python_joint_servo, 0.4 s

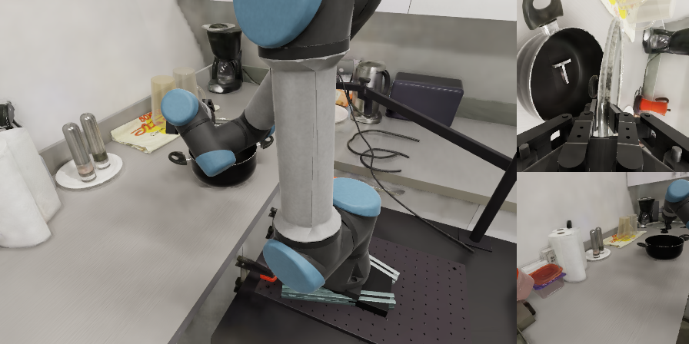R joints -199 -82 137 -187 -130 -54, 182 446 247, 78 27 -57, 54 18 82, 10. Camera -521 -38 675, 74 35 -58, 43 -91 0
arm.servo_j([-3.477, -1.439, 2.397, -3.257, -2.276, -0.937])
arm.gripper.move(0.010)

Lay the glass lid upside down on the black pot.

arm.servo_j([-3.443, -1.267, 2.424, -3.543, -2.362, -0.982])
arm.gripper.move(0.000)
